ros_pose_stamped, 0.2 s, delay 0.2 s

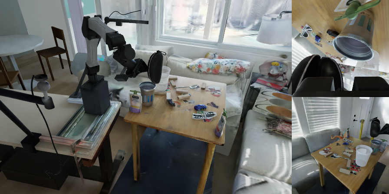R 428 -111 214, 61 36 -71, -76 53 -38, 5. Camera 687 -1005 629, -25 81 -54, 96 29 0
pose: {position: {x: 0.4276, y: -0.1113, z: 0.2140}, orientation: {x: -0.486, y: 0.786, z: -0.007, w: 0.383}}
gripper: {position: 0.0049}

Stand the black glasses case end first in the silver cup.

pose: {position: {x: 0.4108, y: -0.0948, z: 0.2342}, orientation: {x: -0.408, y: 0.817, z: 0.058, w: 0.403}}
gripper: {position: 0.0000}
